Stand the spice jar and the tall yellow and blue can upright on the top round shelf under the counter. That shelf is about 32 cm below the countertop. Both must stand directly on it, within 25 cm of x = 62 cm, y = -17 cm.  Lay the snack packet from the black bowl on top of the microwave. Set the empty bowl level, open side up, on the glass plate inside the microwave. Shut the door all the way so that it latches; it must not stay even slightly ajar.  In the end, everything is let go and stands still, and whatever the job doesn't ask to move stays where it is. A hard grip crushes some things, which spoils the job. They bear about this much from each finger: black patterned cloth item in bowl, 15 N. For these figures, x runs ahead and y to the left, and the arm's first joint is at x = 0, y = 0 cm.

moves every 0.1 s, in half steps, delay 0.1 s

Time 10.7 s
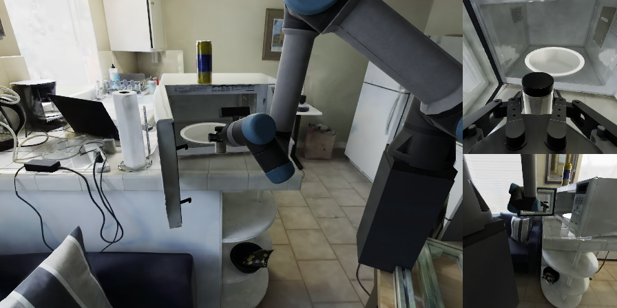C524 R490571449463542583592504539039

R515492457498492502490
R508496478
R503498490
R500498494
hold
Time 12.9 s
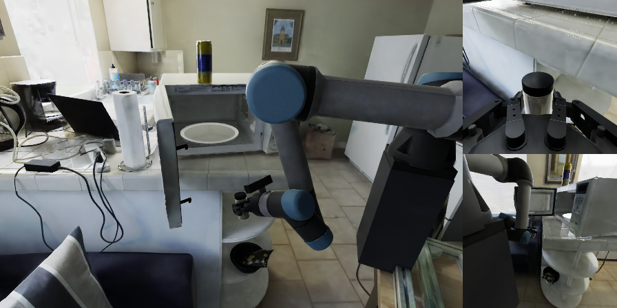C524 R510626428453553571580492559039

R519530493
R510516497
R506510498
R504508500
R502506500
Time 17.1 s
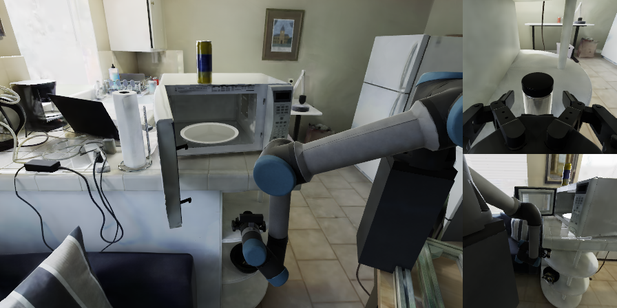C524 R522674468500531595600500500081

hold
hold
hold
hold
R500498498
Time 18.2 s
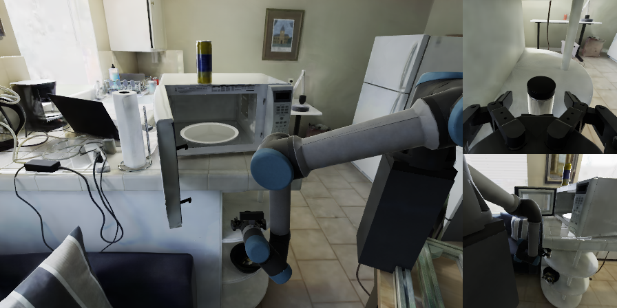C524 R520670464495535594600498506085

R506396416473462484500
R513378403471458484500
R524364393469456484500
R534350386469454484500
R543342383469454484500
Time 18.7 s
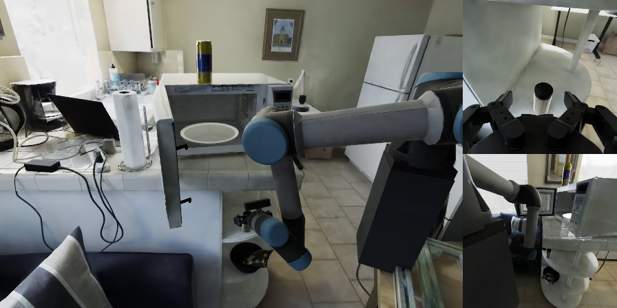C524 R521654452480549585596493527085

R551340381471456484500
R556342386473458486500
R558350392475462486500
R557366404479466488500
R550388421483472491500
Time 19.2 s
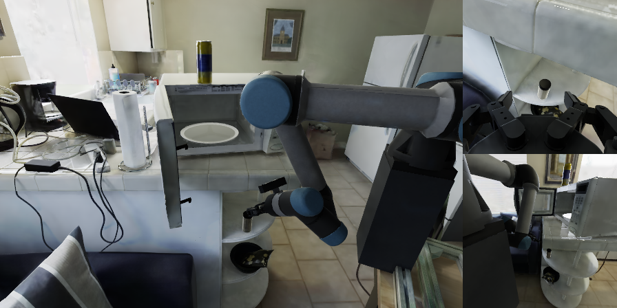C524 R528631435467562571587491549085

R538416443486480493500
R527446462492488495500
R516468479496494498500
R509484489
R504492494
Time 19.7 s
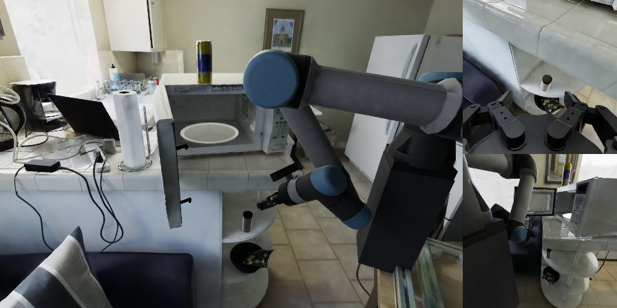C524 R533619426462568563581492558085

R504496498
R504498498
hold
hold
hold
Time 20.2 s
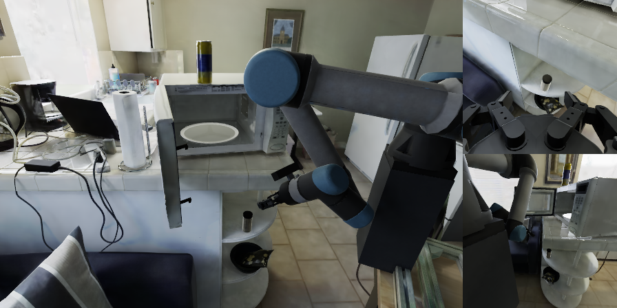C524 R533618426462568563581492558085

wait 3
R492492505
R469470514502498504500
R438434528505498508500
R402390547509496515500
R373340565513494521500
R354288584516494525500
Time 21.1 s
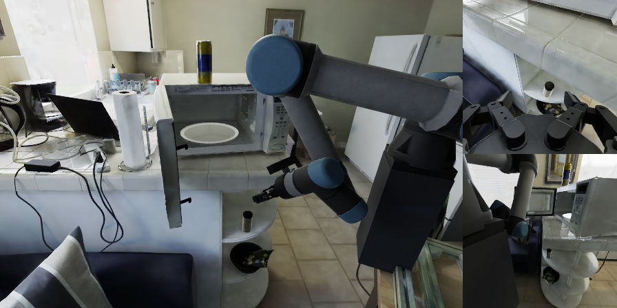C524 R527611428459565564581493559085

R383322570515496521500
R382286578518496523500
R389252586522496526500
R415296570519496521500
R420256578522496524500
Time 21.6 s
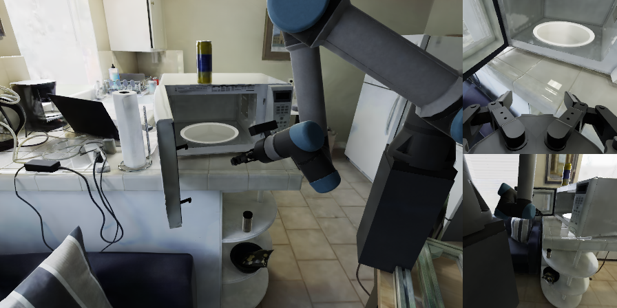C524 R508581440450554568580498560085

R432226581524496524500
R451278565521498520500
R463250566522498522500
R481238563524500522500
R490292549521500516500
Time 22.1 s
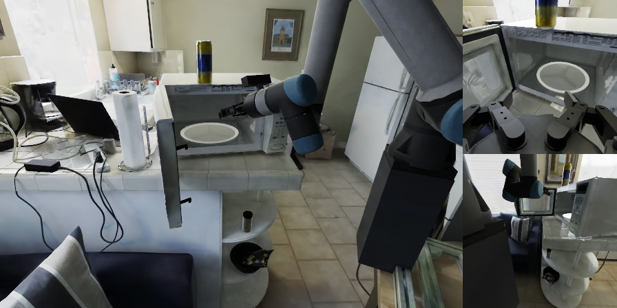C524 R498544450443539572579501562085

R503284546523500516500
R513296539521500516500
R518310533521500514500
R518348525515500511500
R515396517512500507500
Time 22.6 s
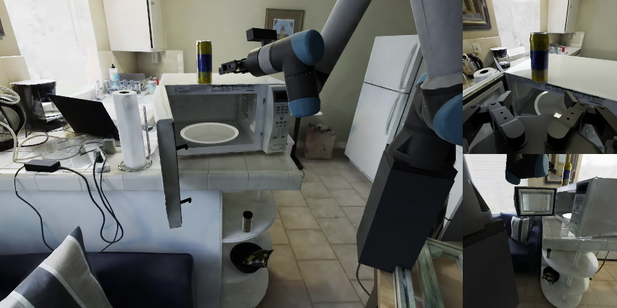C524 R498512457440525576579501562085

R509440511506500504500
R506470506
R502486504
R502494504
R500498504
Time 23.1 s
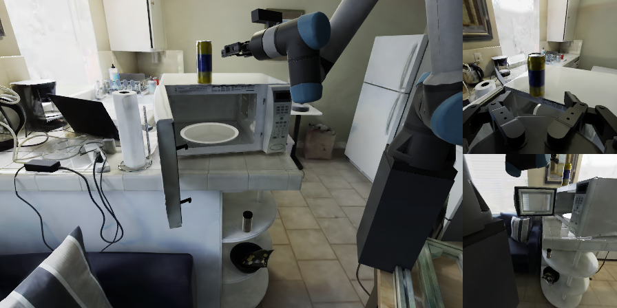C524 R500502458439521577579501562085

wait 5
R481502517
R434506559500496500500
R379512616498494498500
R335518671498490498500
R361516648498492498500
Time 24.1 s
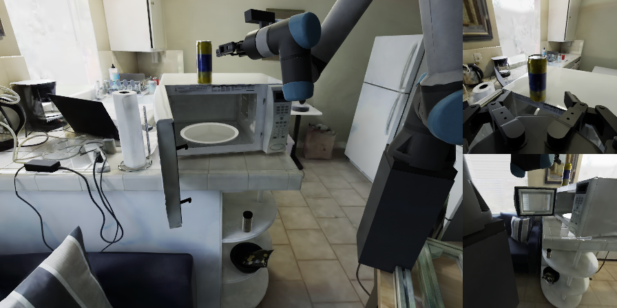C524 R493502465439521576578500563085

R364518663498492498500
R394516637498492498500
R425514601
R453510567
R473508536
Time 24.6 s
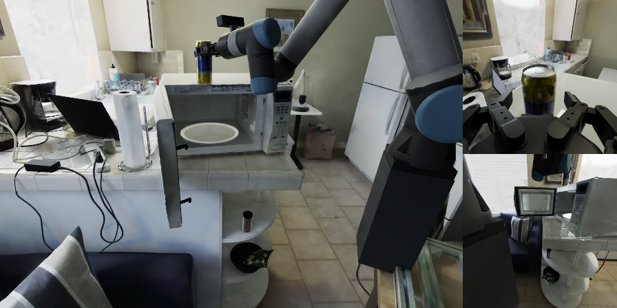C524 R474504486436522573575500566085

R487506517
R493506508
R496506504
R498504502
hold
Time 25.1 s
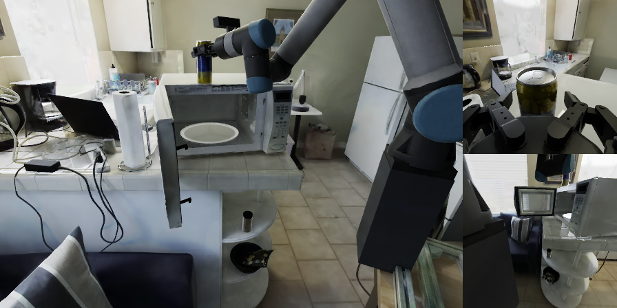C524 R472504490435523573575500567085

hold
hold
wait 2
R500500500500502500460
R500500500500502500460
R500500500500500500460
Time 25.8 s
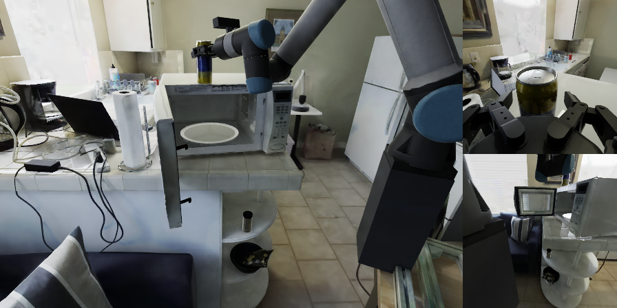C524 R472505490435523573575500566085

hold
R500500498500500500460
R500500498500500500460
R500500498500500500460
R500500498500500500460
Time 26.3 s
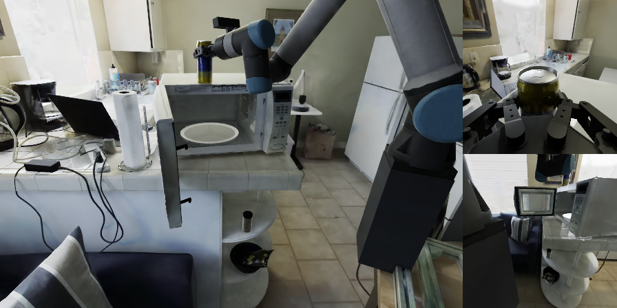C524 R472505490436523573575500566054

R500500498500500500460
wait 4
R500488500
R500476500
R500470500
R500472500
R500476500
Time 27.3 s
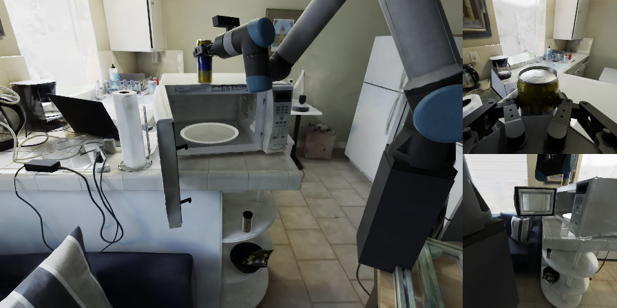C524 R472503490436523573575500566054

R500482502
R500486502
R500488502
R500492502
R500496502
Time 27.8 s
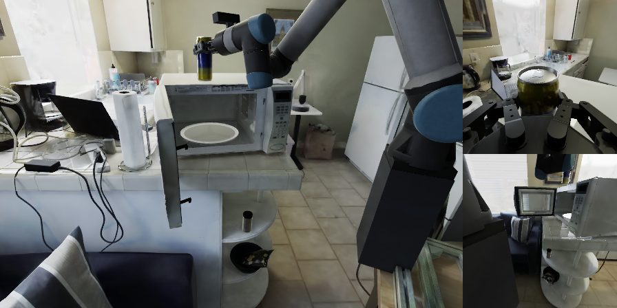C524 R472501490436523573575500566054

hold
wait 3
R507502511
R529500538502502502490
R565496577504504504490
R608492620506508506490
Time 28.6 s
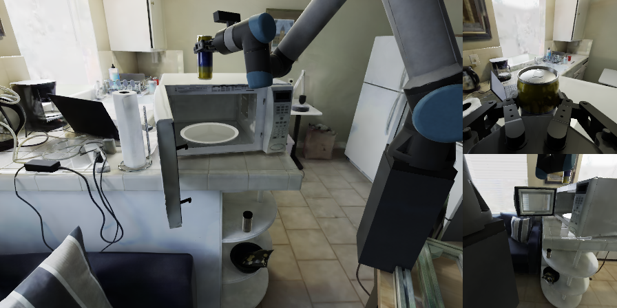C524 R473500492436522573575500566054

R655484656509510509490
R701478681511512509490
R668482643512510507490
R698478645514512507490
R725474637518514505490
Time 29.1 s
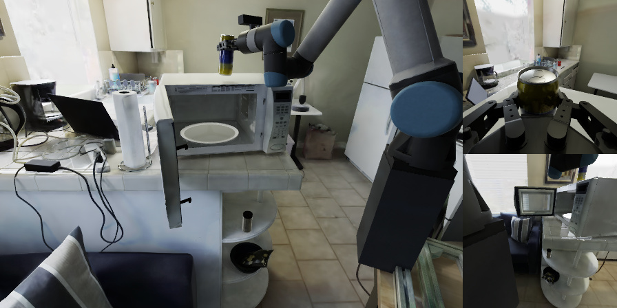C524 R495498514438516577578501562054

R683480606514510503490
R711476600516512503490
R726474587518512501490
R745472576522514500490
R695478554518512499490
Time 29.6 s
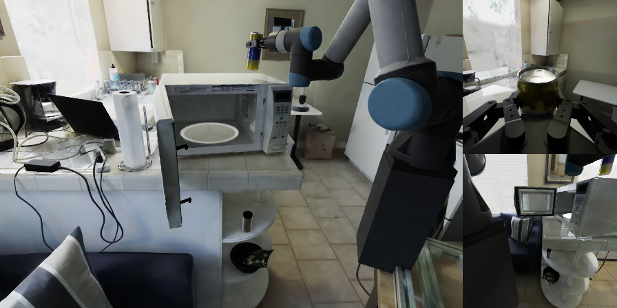C524 R526494532443508582582497557054

R688480538518512497490
R669482524516510495490
R651484515514510495490
R622488507512508495490
R582492502508506497490
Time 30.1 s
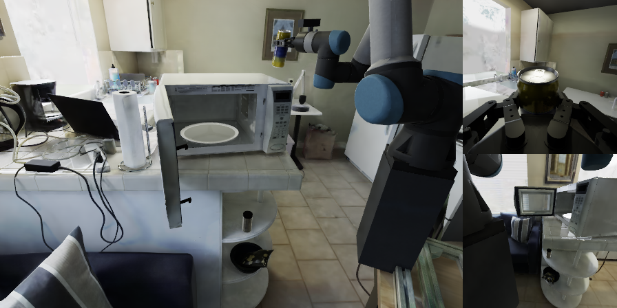C524 R554490538448500586585491552054

R548496497
R524500498
R510502497
R504502496
R502502498
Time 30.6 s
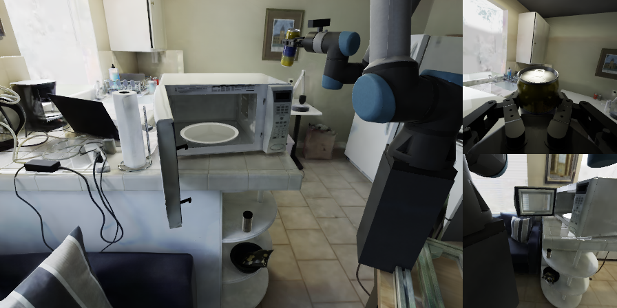C524 R562489539450498587586489550054

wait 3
R500506504
R503516516
R508534533
R512556555500500498490
R518584578
R527614596500502496490
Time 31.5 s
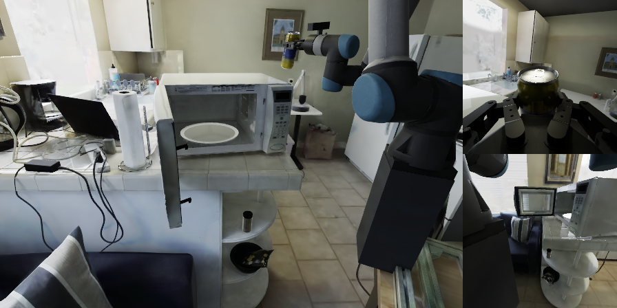C524 R563493541450498587586488550054

R534644609
R542676615498504496490
R548706616
R554738608498504496490
R544692579
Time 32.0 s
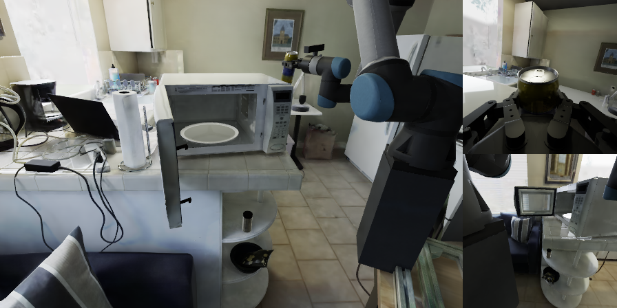C524 R568515557451500587587487548054

R547712568500504496490
R552734552
R558770536500504496490
R546720523
R548740503
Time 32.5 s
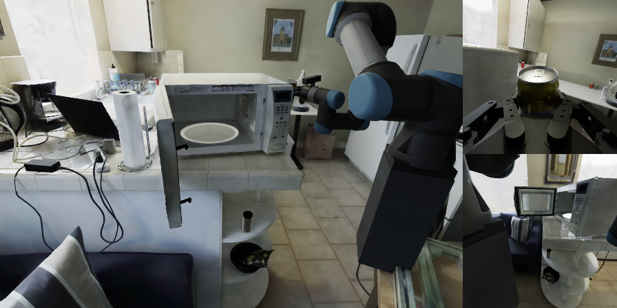C524 R576548568453501588587485547054

R545754481500504496490
R536704479
R537726461
R535738438500504496490
R534756416
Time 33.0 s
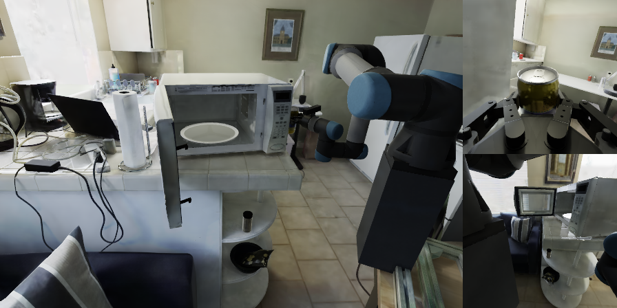C524 R582582566454502589588484545054

R525704426
R520702411498504498490
R515692399
R510690388
R507682382500502498490
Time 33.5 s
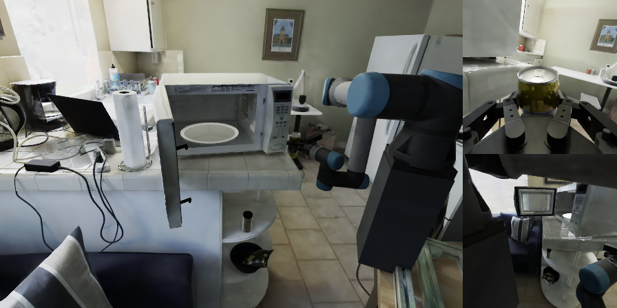C524 R586614554456502590588483544054

R502660386
R499630400
R498594424
R498560448
R498536470
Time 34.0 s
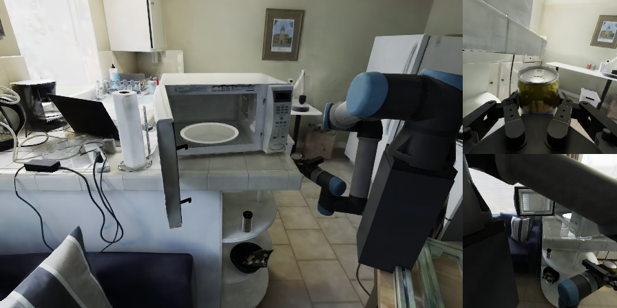C524 R587636539457503590588482543054

R497520482
R499512490
R498508494
R498506496
R498506496
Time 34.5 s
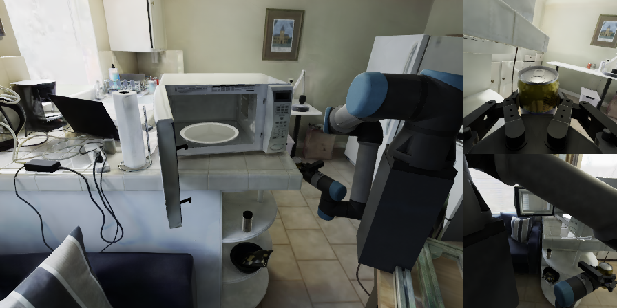C524 R587639537457503590588482543054

R500504498
hold
hold
R433530455490482499490
R297590339468440500490
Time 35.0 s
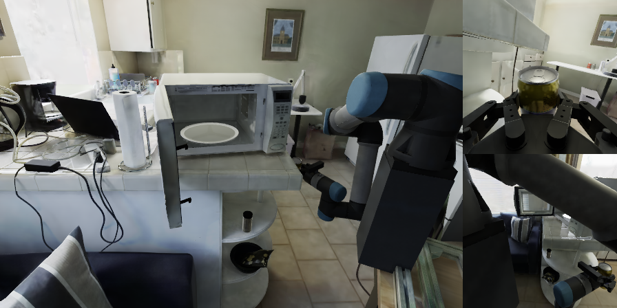C524 R587640536456503590588482543054

R301588343468440500490
R332574361472448500490
R284596268462424501490
R333574309470440500490
R369558342476452500490
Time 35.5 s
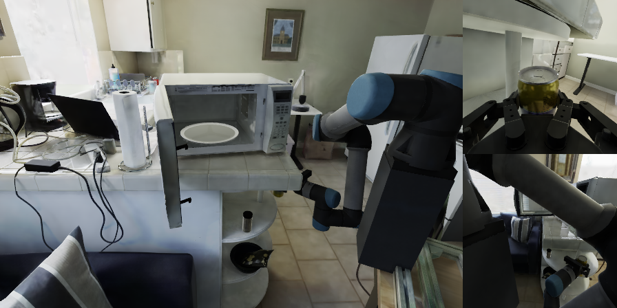C524 R561652515434515573573490568054

R378554329474450500490
R417536376482464501490
R441526407486474501490
R464514441492484501490
R480506468494492502490
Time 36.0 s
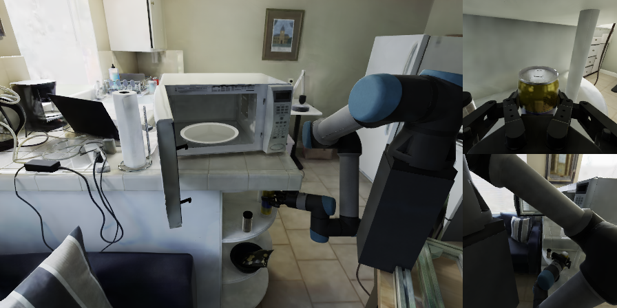C524 R544659493419522554555498583054

R489502483
R495502490
R496500494
hold
hold
